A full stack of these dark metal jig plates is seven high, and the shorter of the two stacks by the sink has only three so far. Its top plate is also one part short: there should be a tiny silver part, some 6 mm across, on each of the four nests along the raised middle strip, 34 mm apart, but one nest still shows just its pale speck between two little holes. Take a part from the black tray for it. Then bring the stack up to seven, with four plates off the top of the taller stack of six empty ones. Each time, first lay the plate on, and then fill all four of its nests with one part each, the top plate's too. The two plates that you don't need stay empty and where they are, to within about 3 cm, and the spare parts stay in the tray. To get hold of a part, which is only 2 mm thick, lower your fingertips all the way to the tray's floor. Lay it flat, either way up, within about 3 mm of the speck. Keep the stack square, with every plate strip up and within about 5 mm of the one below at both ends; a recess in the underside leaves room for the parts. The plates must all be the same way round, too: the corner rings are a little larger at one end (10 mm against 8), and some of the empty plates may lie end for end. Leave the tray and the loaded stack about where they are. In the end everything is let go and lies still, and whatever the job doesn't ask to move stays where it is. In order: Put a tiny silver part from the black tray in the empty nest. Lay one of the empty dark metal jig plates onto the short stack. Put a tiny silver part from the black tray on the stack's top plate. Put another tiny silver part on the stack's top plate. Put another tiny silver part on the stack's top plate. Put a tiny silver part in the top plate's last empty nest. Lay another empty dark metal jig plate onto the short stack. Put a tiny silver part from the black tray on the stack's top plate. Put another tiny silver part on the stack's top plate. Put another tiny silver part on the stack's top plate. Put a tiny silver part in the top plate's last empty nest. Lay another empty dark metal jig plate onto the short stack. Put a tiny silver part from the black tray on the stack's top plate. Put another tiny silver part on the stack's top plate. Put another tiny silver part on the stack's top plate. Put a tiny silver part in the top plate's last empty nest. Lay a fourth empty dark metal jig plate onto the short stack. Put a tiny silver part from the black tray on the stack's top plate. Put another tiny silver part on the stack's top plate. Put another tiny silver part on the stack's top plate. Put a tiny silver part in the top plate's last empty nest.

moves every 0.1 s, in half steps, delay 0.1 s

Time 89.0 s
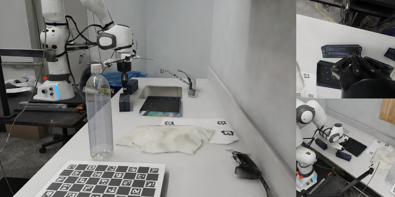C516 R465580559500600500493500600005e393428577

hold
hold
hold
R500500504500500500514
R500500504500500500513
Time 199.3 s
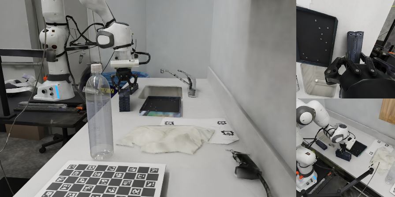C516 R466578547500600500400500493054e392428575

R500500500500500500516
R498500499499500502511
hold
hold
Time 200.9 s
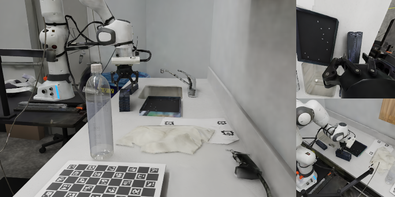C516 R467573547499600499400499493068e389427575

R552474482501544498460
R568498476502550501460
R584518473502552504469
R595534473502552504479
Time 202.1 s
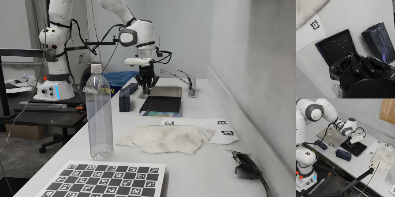C516 R495575538501600498415502553017e411435576

R556544496506536501500
R545548499506526501500
R536548503506518501500
R530548504506512501500
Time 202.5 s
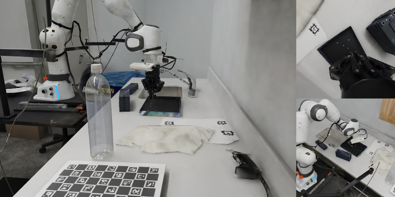C516 R502582536500600498426502567017e421441577

R526542504505510499500
R521538503505506499500
R517534503505506499500
R517532503507504497500
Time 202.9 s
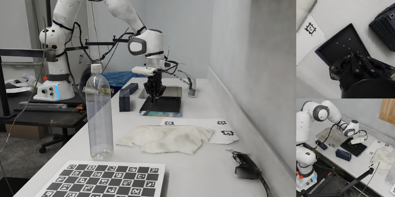C516 R504587536498600498428500570017e425445577

R515526502505504496500
R516522500505504496500
R516518500505502496500
R515516502506502494500
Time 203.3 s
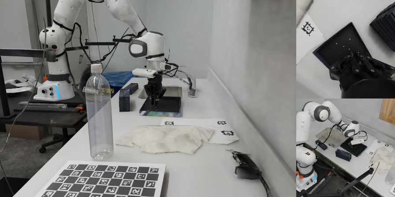C516 R504589536497600498429500570017e427446577

R515516502506502494500
R515516502506502494500
R513516501503502495500
R515516502503502495500
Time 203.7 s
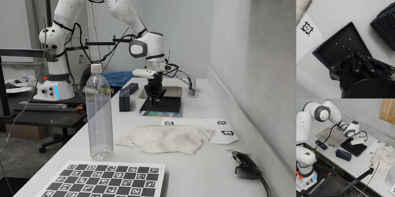C516 R504590536497600498429499571017e427446577

R515516502503502495500
R514516504505502496500
R514516504505502496500
R515516502506502494500
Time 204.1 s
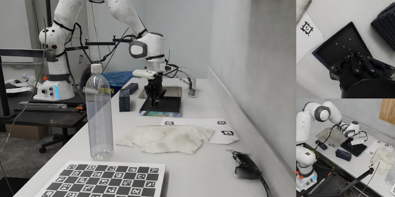C516 R504590536497600498429499570017e427447577

R515516502506502494500
R513516501504502493500
R513516501503502495500
R512514503503500495500
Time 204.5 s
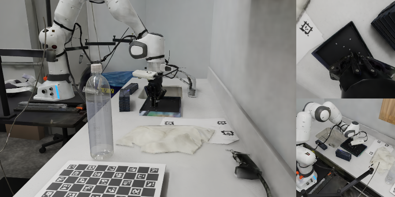C516 R504591536498600498429500571017e428447576

R512514503505500496500
R512512503505500496500
R512512503505502496500
R512510500503500495500
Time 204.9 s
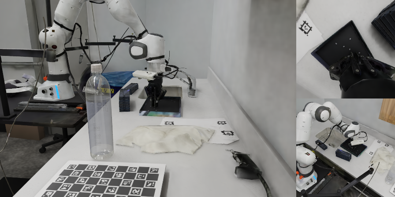C516 R505591536498600499430499571017e428447576

R508508498
R505504499
hold
hold
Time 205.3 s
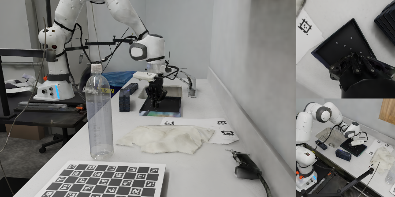C516 R506592536500600500430500571017e429448575

hold
hold
hold
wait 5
R499504502500500500482
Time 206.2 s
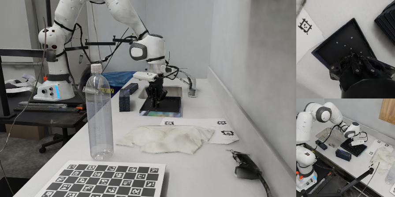C516 R506592536500600500430500571017e429448575

R499504502500500500482
R497504501500500500485
R497502498500500500495
R497502498500500500495
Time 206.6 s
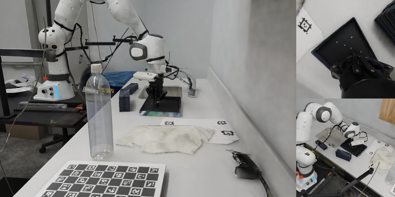C516 R506592537500600500429500571005e428448575

R497502498500500500495
R497502498
R497502498
R497502498
R497502498
R497502498
R497502498
R497502498
R497502498
R497502498
R497502498
R497502498
R497502498
R497502498
R497502498
R497502498
R497502498
R497502498
R497492498
R497480498
R489462498500508500495
R483446497500514500495
R458426496500528500495
R432410497501540503495
R398398502501546503495
R374392508502546504495
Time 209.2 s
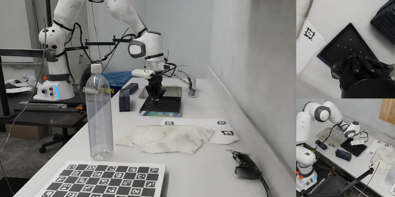C516 R504588534502600499439502579005e425445576

R392412517504532505495
R390416520505534503495
R387420521505540503495
R380422517504544505495
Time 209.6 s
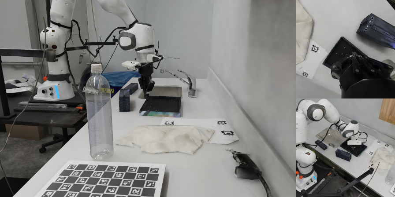C516 R493578532502600498455502589005e414437576

R377422519505544503495
R393432522505536503495
R398444525506538501495
R406458525506540501495
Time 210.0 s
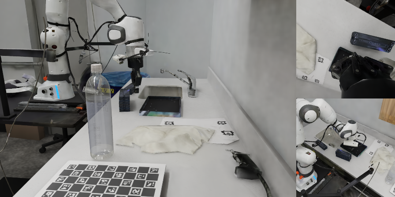C516 R482572531501600498472503596005e402431575

R421468523505532503495
R432486520505524503495
R444498515503516502495
R451506512503512502495
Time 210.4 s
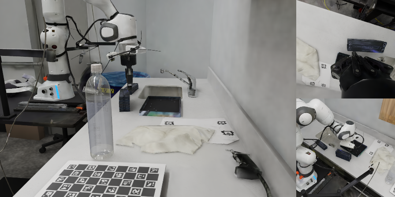C516 R473569533501600499488501599005e392428573

R461504507502508501495
R471504506500506500495
R476504504
R481506505
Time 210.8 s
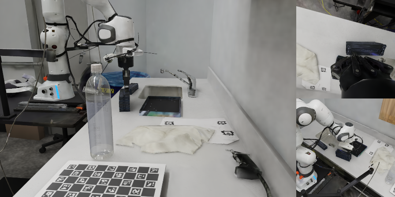C516 R470571533500600500491500600005e392428573

R481504505
R484502504
R484500504
R485498505
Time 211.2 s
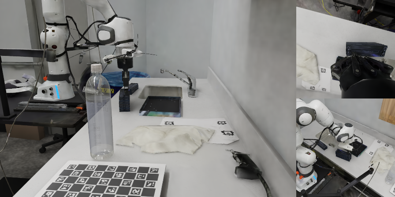C516 R469572533500600499491501600005e393428573

R485498505
R484496507
R487496506
R490494505
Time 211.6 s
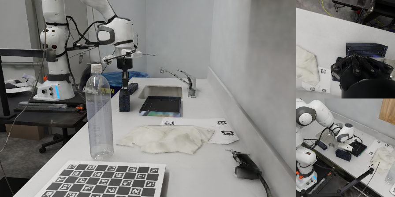C516 R468573533500600499492501600005e393428573

R494492506
R497490505
R500492504
R499496502
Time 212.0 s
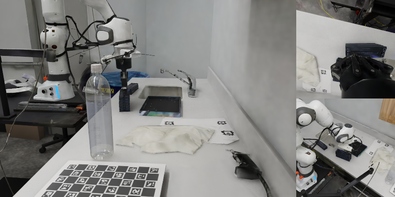C516 R468573534500600500493500600005e392428573

hold
R498504499
R500506500
R500506500
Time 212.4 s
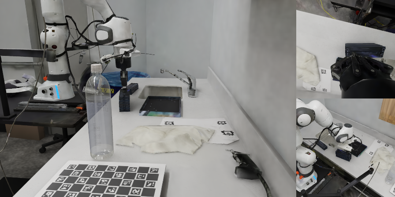C516 R467572534501600500493500600005e390428573

R503508499
R503508499
R503508499
R504508498
R504508498
R504510498
R504508498
R504508498
R504508498
R504506498
R504502498
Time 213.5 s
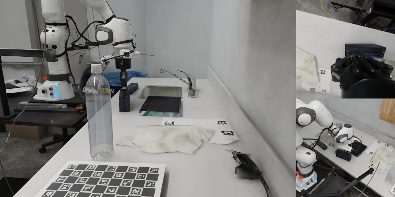C516 R467573534500600500492500600005e391428573

R504500498
R505498499
R505498499
R504498500
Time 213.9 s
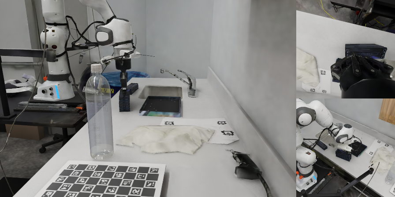C516 R467574534500600500493501600005e392428573

hold
hold
hold
hold
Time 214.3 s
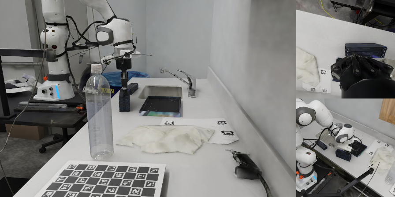C516 R468574534501600500493500600005e392428573

R498500499502500501514
R498500499502500501512
R498500499502500501512
hold
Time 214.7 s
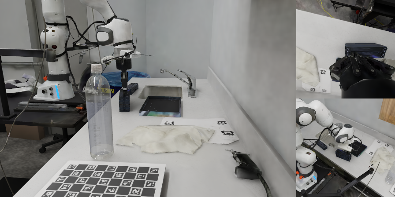C516 R468574534501600500493500600016e392428573

hold
hold
hold
hold
hold
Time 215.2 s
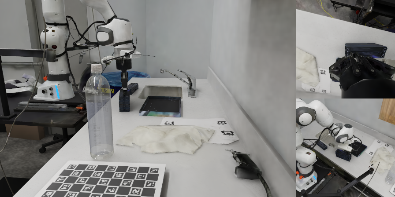C516 R468574534500600500493500600018e393428573

hold
hold
R498486499
R500474500
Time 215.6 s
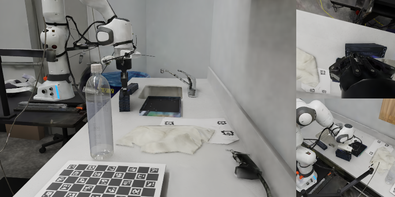C516 R468574534500600500493500600018e393428573

R525468494
R550464486
R572480480
R587500480
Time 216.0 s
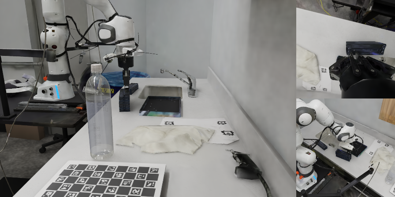C516 R471570532500600501493499600018e393428573

R594524479
R598542477
R599550475497498505500
R599552471497500505500
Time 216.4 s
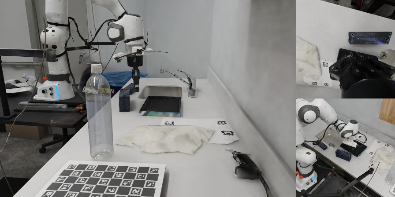C516 R482570530502600502493498600018e401431574

R571540475
R569542474
R571546475
R574548477
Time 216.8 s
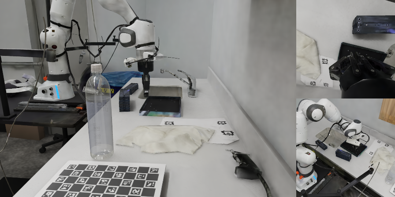C516 R495576527500600500493500600018e416438575

R562542481
R549548485
R537548489
R528548491
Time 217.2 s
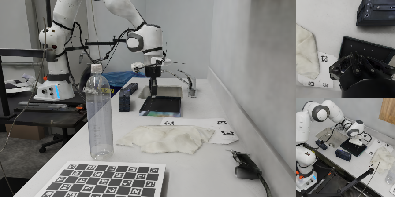C516 R503582524500600500493500600018e424444574

R525542494
R520532493
R516526496
R514522497
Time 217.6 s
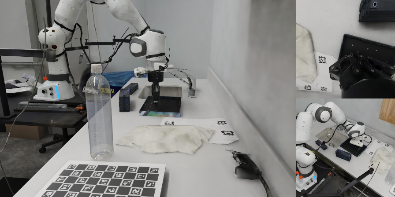C516 R505587524498600501493499600018e428448574

R511520497
R511518497
R511514497
R511512497
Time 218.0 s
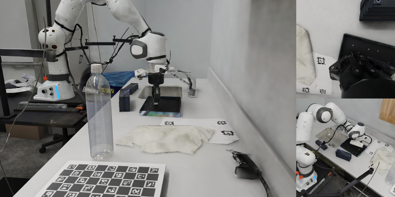C516 R505590524498600501493499600018e430450573

R512510496
R512510496497500493500
R510510495497500493500
R509510496497500493500
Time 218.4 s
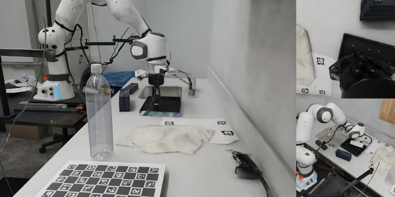C516 R505590524498600501493499600018e430450573

R509510496
R509510496
R509510496
R509510496
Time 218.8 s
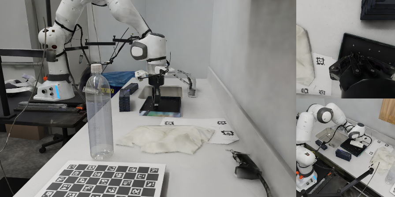C516 R505591524498600501492499600018e431450573

R509510496
R509510496
R509508496
R509508496
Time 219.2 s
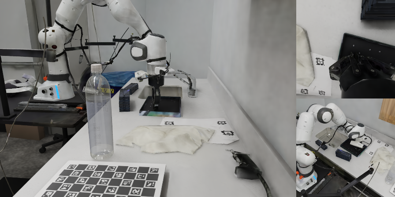C516 R505592524498600501492499600018e431451573

R509508496
R509506496
R507506497
R503504499
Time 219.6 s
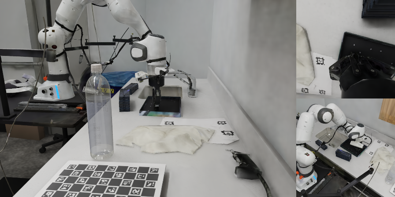C516 R506592523500600500492500600018e431451572

hold
R497504501
R496504502
R496504502
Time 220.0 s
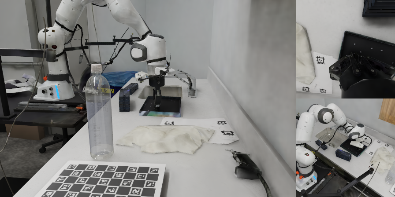C516 R507592523501600500493500600018e431451572

R496504502
R496504502
R496504502
R496504502
R496504502
R496504502
R496504502499502502482
R496504502501502503482
R495504501501502503485
R494504499499502502495
